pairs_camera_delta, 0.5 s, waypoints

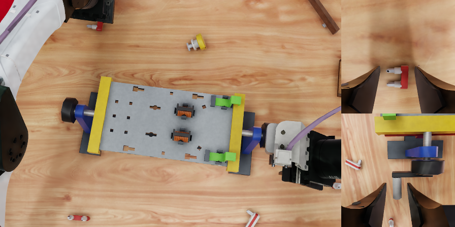R 198 85 644, -64 9 77, 13 -96 23, 33. L -164 -224 816, 8 -27 96, 99 14 -4, 55. Camera 755, 0 -24 -97

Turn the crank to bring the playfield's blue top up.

R: position x=-1 y=-1 z=+0 rotation rx=+0.2 ry=-0.1 rz=-0.1 grip=-26 | L: position x=+0 y=-1 z=-3 rotation rx=+0.1 ry=-0.1 rz=+0.0 grip=-40
